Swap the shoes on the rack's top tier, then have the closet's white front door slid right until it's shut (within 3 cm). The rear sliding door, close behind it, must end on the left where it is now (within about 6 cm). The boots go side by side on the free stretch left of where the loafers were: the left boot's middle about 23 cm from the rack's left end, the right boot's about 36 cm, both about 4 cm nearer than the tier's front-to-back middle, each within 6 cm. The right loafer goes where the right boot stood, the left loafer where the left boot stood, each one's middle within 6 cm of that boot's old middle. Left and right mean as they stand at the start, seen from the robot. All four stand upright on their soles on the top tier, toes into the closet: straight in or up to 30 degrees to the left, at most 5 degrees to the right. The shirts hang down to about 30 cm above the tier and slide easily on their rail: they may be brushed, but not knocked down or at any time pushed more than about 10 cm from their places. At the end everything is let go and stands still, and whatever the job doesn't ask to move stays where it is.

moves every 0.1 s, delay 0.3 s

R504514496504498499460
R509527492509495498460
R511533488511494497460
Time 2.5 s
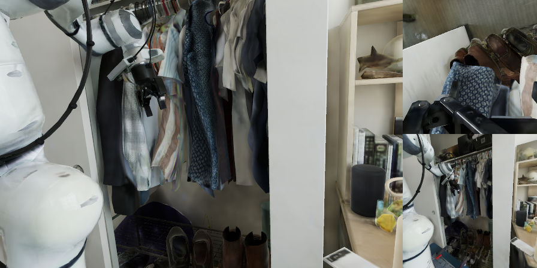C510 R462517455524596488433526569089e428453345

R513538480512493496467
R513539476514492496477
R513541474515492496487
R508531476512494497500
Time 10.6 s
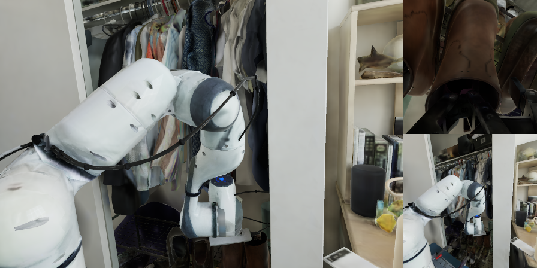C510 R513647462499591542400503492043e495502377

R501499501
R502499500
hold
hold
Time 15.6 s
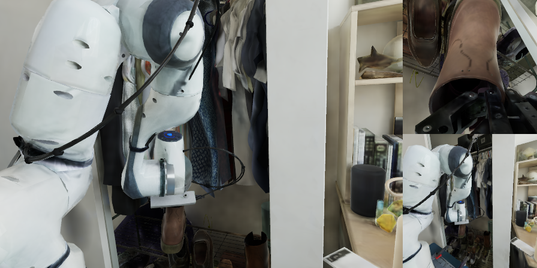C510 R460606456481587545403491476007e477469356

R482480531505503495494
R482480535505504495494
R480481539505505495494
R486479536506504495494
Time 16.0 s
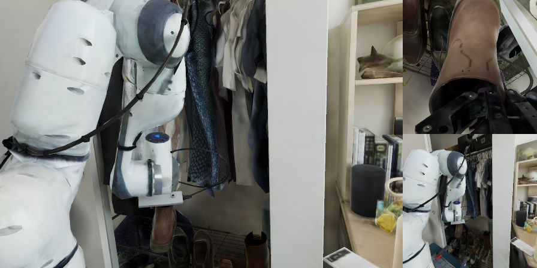C510 R449607460480587544403491476007e470468365

R484478540506504495494
R485479543506504495494
R483481547506505494494
R487480542506504495494
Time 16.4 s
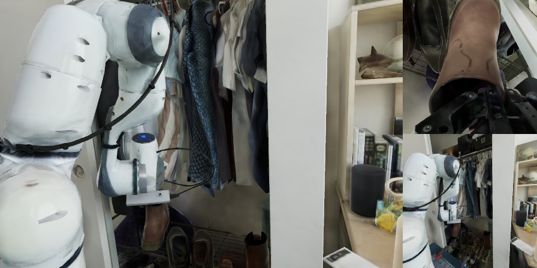C510 R440608466482588544403492478007e459467374

R484481544506504495494
R483482546505504495494
R482485550505505495494
R485486545504504496494
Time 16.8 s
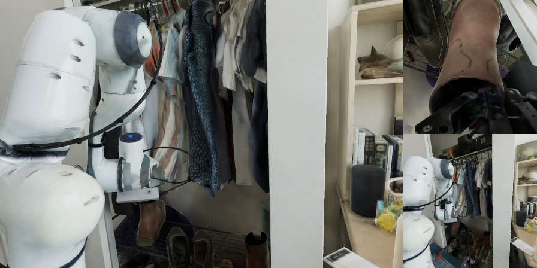C510 R432609474487588545402495482007e448468381

R482491546504504496494
R482494547503504496494
R482497550503505496494
R481504553502505497494
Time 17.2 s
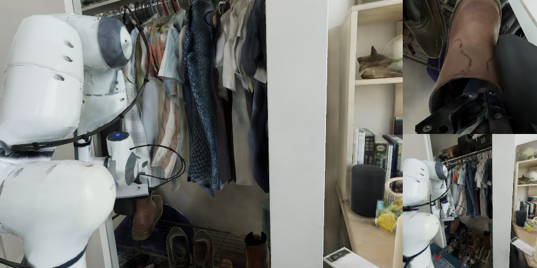C510 R426608482492588547401498486007e437468385

R482511554502504498494
R488513550502504499494
R495521547502504499494
R500527545502503499494
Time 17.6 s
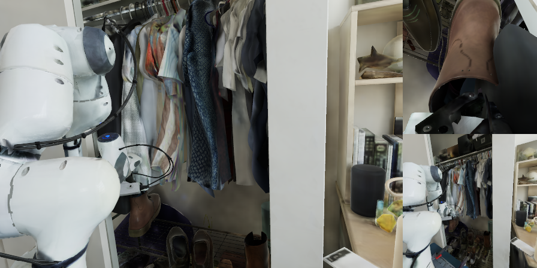C510 R419610490497588547401502489007e425472390

R503526541502503500494
R503529542503503500494
R503531542503503501494
R503527541503502501494
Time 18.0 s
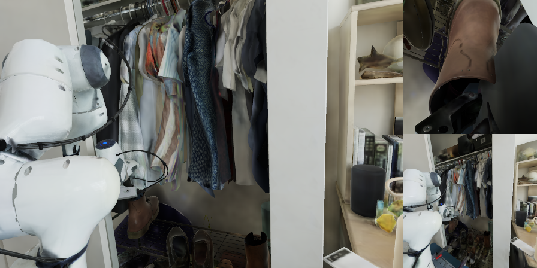C510 R414619500499588547401504490007e418481398

R503529543503502501494
R502528543504502501494
R502525541503502502494
R501522535503502502494
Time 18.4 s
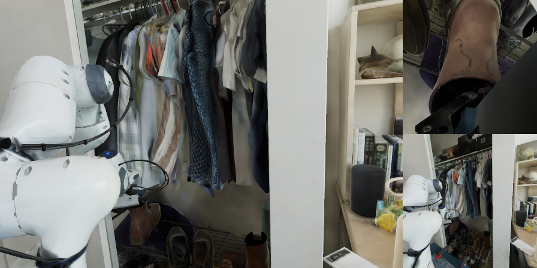C510 R413629505500589546401505491007e416490404

R502518530502502502494
R503514525502502502494
R503507522501502502494
R503504519501502502494
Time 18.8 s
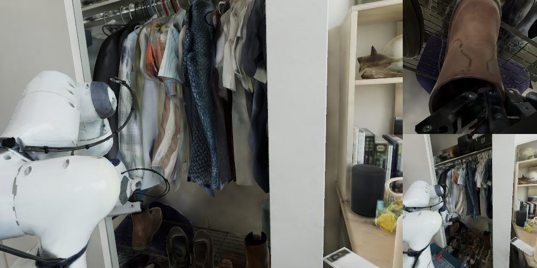C510 R413640511501589546401506491007e415502410

R503502517501502503494
R503501515501502503494
R504501514500502502494
R504502514
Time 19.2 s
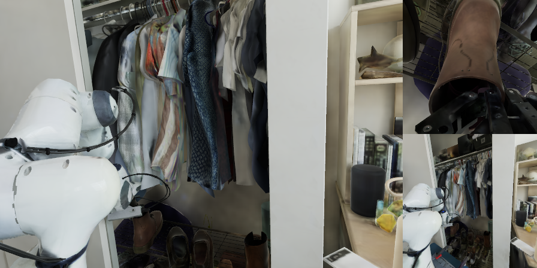C510 R413645513501589546401506491007e414507412

R504502514
R504499514
R504497514501502502494
R504497513501502502494
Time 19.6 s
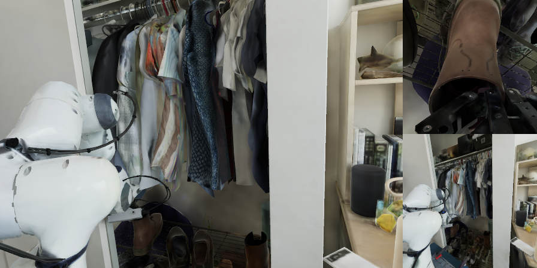C510 R413648513501589545401506491007e415509413

R504497513
R504497513
R504497513
R504497512
R504497509
R502498505
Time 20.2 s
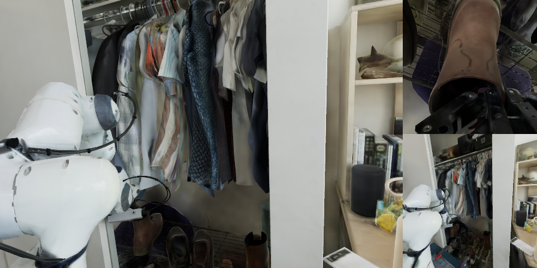C510 R413648514501589545401505491007e415510414

R500498502
R498498499
R497498498
R498499498
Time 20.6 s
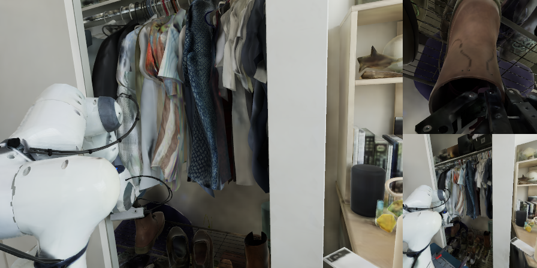C510 R414648517500589545400504493007e417511414

R499498498
R500498498
R500498498
R500498498
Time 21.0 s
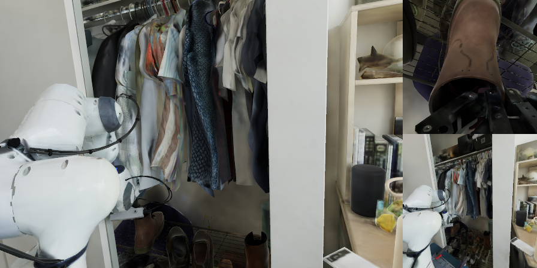C510 R414648517500589546400503493007e417511414

R500498498
R501498498
R501498499
R501498499
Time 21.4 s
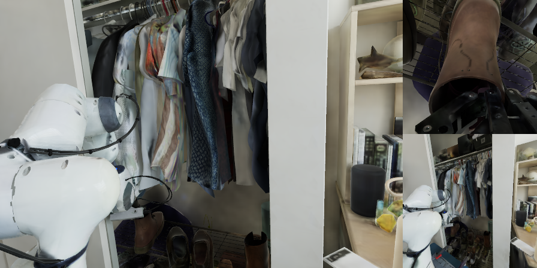C510 R413648517500589545400503493007e417511414

R501498499
R501498499500500500520
R502498499500500500520
R502498499500500500520
R502504495498500500510
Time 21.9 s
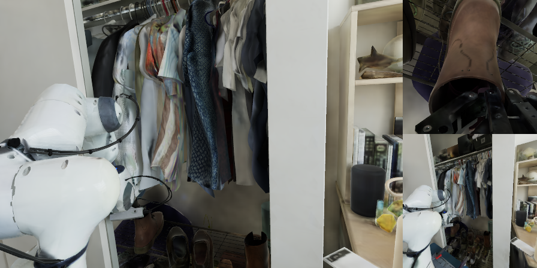C510 R413648517500589545400503493007e417511414

R502510491
R501512490497500500500
R501511492
R500508496
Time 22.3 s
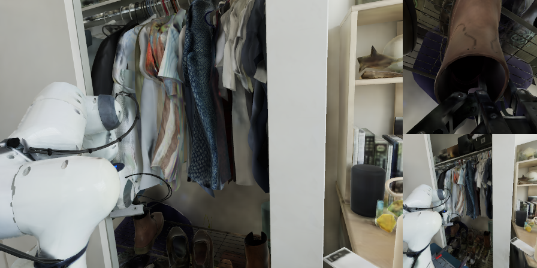C510 R413645519500588547400504493027e417510414

R499505499
R499503501
R499502502
R499485494
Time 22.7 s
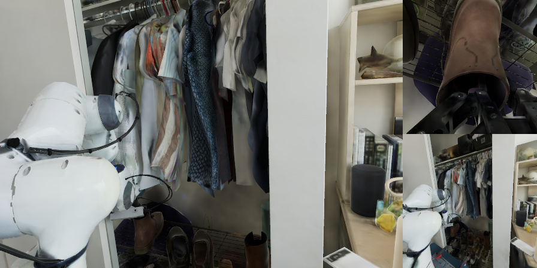C510 R414647516500589546400504492027e417510414

R499468485
R500452476
R500440468
R507444462501499502500
R514454456501497502500
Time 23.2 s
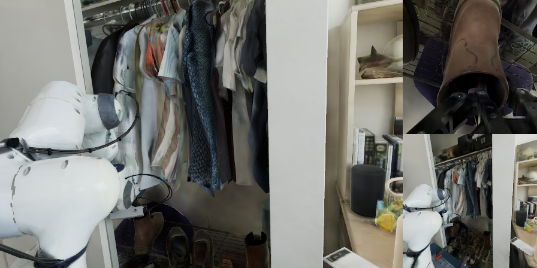C510 R414645515500589545400504492027e417507413

R524469453501495504500
R532481452502494505500
R536487454503494506500
R538491457503494507500
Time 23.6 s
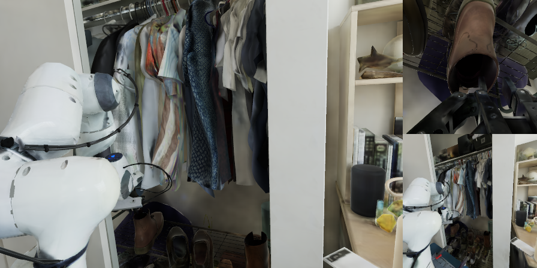C510 R415632508498589545400502491027e421494408

R537493460503494507500
R536493462503493507500
R527492472503495505500
R527497476502495505500
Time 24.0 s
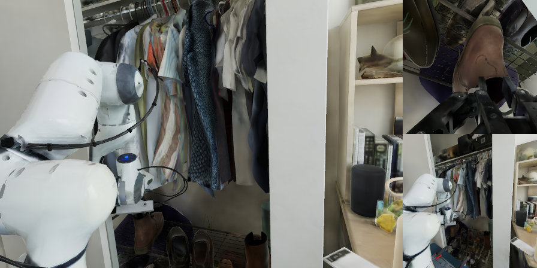C510 R426631495490589545401497484027e439489405

R527502479502495505500
R530508479501495505500
R527510484501496504500
R529516487500497504500
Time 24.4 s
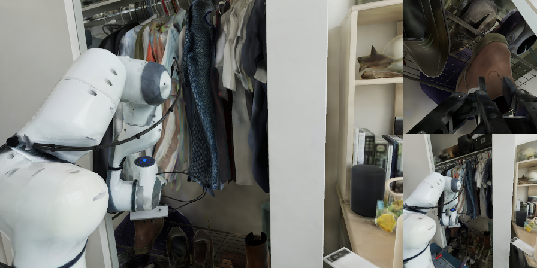C510 R435632487483588545403492479027e455488401

R528520490499496505500
R528522493498496505500
R529521498499497504500
R527519502500498504500
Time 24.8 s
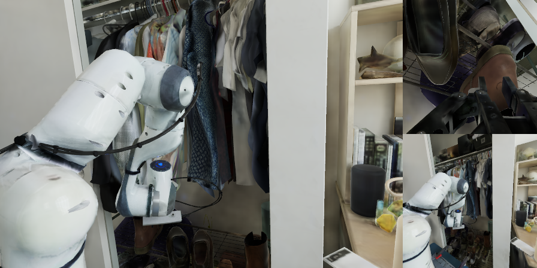C510 R445635480477587544404489473027e472492394

R520517504501498504500
R514514506501498503500
R512512506501499503500
R510510506
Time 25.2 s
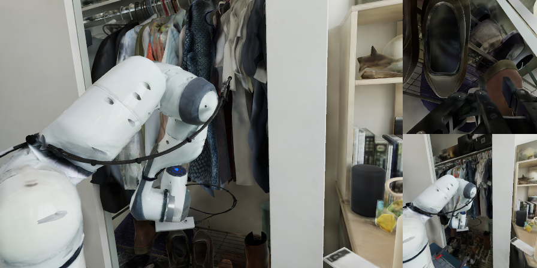C510 R454640476473587540406485469027e485498388

R509508506500499502500
R508508506
R509507505
R509508505501500502500
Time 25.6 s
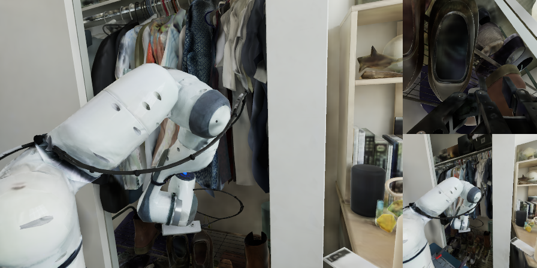C510 R458643475470587539407483467027e492503383

R507507505
R505505505
R503504506
R502503506
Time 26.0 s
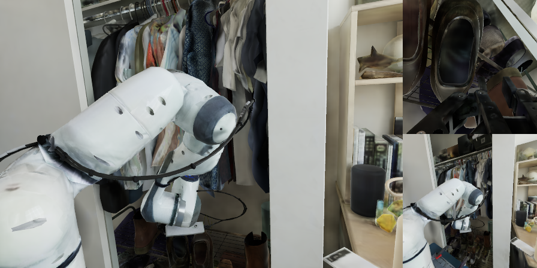C510 R460645475469587539408482466027e494506381

R501502506
R501502506
R502502505
R501502503
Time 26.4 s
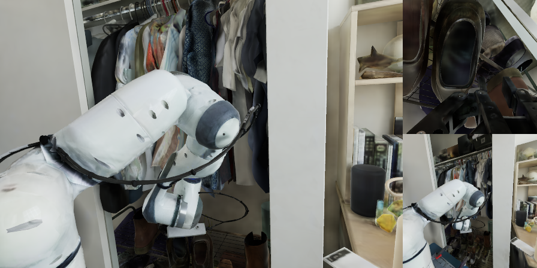C510 R460645475468586539408481466027e496507380

R501501502
hold
hold
hold
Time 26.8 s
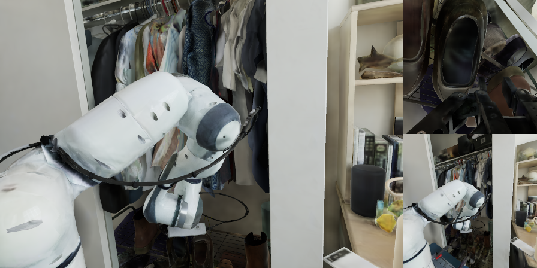C510 R461646476468586539408481466027e496508380

hold
R500511508499502500513
R500523517499503500513
R500523517499503500511
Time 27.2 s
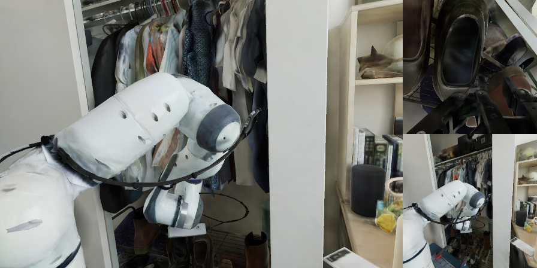C510 R461646476468586540408481466027e496509380

R498530520499504500500
R496533520499504499500
R498526516500504499500
R497525517500503499500
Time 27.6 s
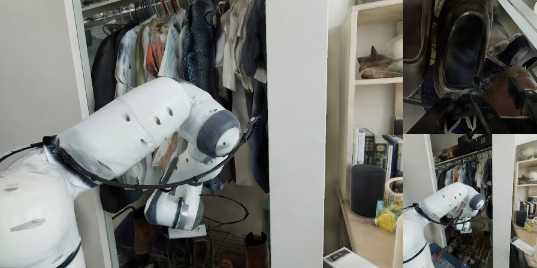C510 R461648479468586540408481467040e496512382

R496522516501503500500
R497521515501503500500
R499517511501503500500
R499516510501503499500
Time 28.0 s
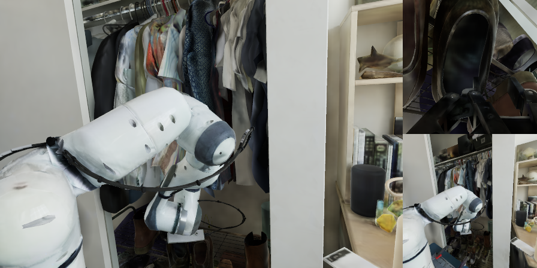C510 R459657483468586539407481468040e494519388

R499514509501503499500
R499513509501503499500
R498512509501503499500
R499511509501503499500
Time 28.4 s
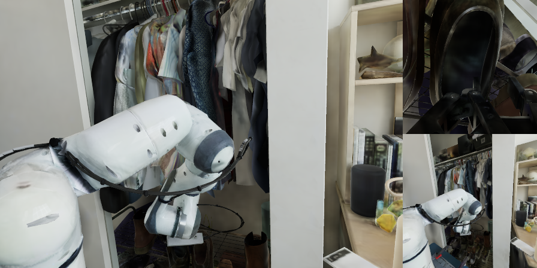C510 R458661485468586539407480468040e494523390

R499511508501503499500
R499510508501503499500
R500508507501503500500
R501506505501503500500
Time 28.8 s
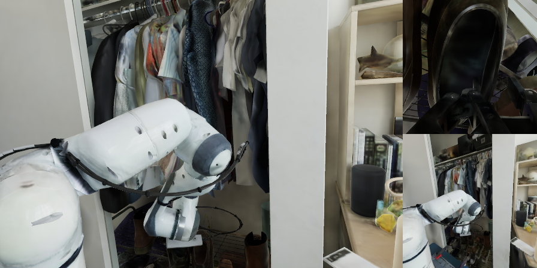C510 R457664486468586539407480468040e492526392

R502504504501503500500
R502503504
R501502503
R501502503
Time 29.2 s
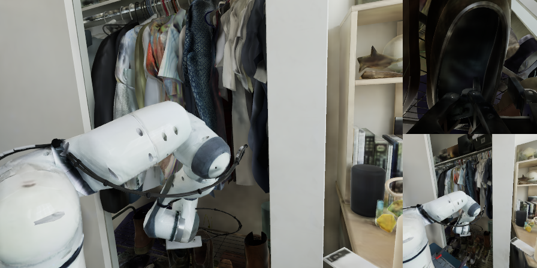C510 R456665487468586539407480468040e492527393

R500502502
R500502501
hold
hold
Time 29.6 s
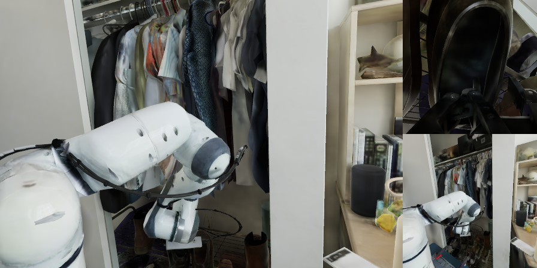C510 R457666488469586540407480470040e492528393

hold
hold
hold
hold
